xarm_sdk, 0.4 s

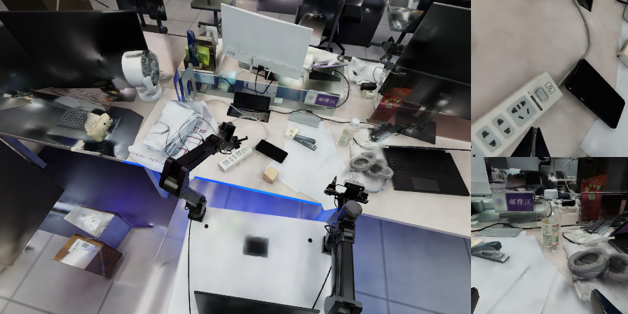R 245 -313 167, 100 -5 -5, -5 -100 -3, 88. L 342 205 142, 63 -19 -75, 24 -87 42, 0. Camera -362 27 1106, 54 14 -83, 25 -97 0
right.set_servo_cartesian([244.8, -313.2, 166.8, -147.6, -86.9, -35.2])
right.set_gripper_position(850)
left.set_servo_cartesian([341.8, 205.1, 142.4, 150.8, -30.3, 31.1])
left.set_gripper_position(0)

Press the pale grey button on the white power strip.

left.set_servo_cartesian([370.0, 185.8, 122.9, 159.2, -15.3, 37.2])
